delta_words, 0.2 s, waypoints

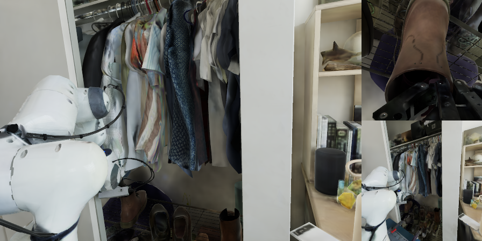R -355 581 1057, -1 89 46, -100 3 -8, 7. Camera 481, -1 17 99, 100 7 0

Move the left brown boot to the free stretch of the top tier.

R right 2 up 2 near 1 tipaway 0 open 20
